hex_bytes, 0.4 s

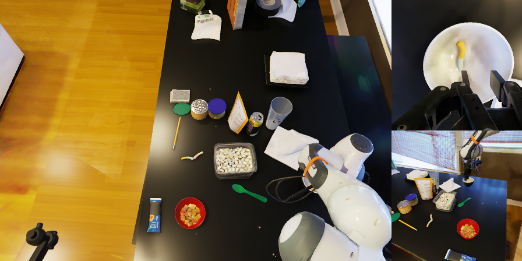R 497 1059 329, 0 100 1, -94 -1 35, 32. Camera 1138, 0 89 46, 100 0 0

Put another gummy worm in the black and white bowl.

854AE47757F88068A2A32
